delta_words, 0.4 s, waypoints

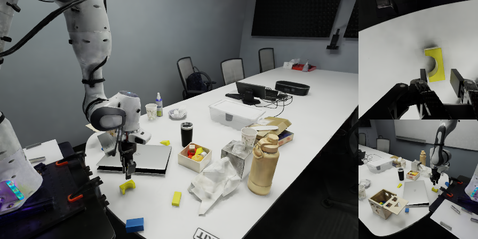R -229 547 600, -14 98 -10, -53 0 85, 38. Camera 639, -1 44 90, 100 1 0

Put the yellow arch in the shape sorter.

R left 13 down 50 away 7 ccw 9 open 1
